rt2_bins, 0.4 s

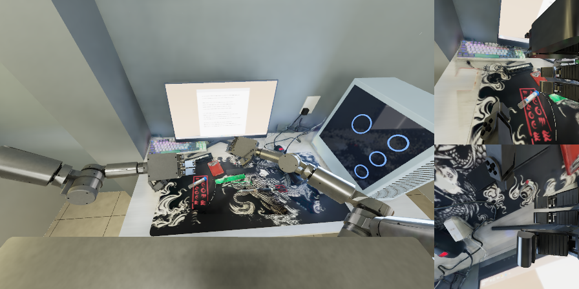R 575 -141 55, 25 -23 -94, -86 -50 -11, 55, tips -60 -60 141, -74 -124 141, -50 -142 139, -5 -90 65. L 420 173 133, 36 17 -92, 58 -81 8, 80, tips -58 68 138, -75 157 130, -53 183 130, -11 105 32. Base. Camera 57 -1 696, 69 -1 -72, 0 -100 1

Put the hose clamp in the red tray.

0 128 128 128 128 128 128 139 128 128 128 128 128 128 128 128 128 128 128 128 123 140 134 128 126 128 91 128 128 128 128 128 128 128 128 128 128 128 128 128 128 128
